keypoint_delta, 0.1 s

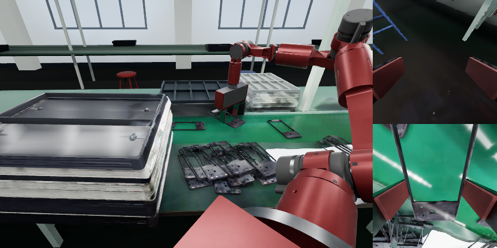R 196 383 726, 2 100 5, 79 -5 61, 77. L -675 813 9, -55 66 52, 68 -1 73, 91. Base. Head -48 30. Camera 456, 0 50 87, 100 0 0

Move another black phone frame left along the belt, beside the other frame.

R463503496520499491475500506 L500500500497501497503500504 B500500500
